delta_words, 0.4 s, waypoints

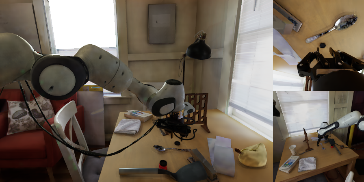R 207 418 682, 16 94 29, -85 -2 53, 49. Camera 458, -1 22 98, 100 3 0

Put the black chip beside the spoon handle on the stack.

R right 4 down 26 away 2 cw 2 tipright 1 close 1
